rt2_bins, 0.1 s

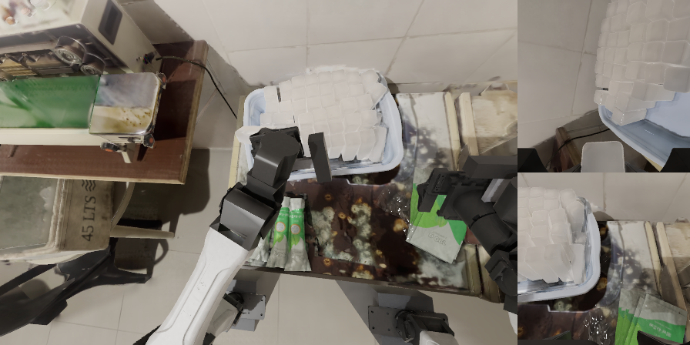R 335 -259 217, 74 -3 -67, -4 -100 1, 74. L 442 122 281, 81 -9 -58, -58 -22 -78, 40. Camera 237 40 764, 24 19 -95, 4 -98 -18

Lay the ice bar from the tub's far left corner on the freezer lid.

0 128 128 128 128 128 128 0 120 124 126 135 131 123 255
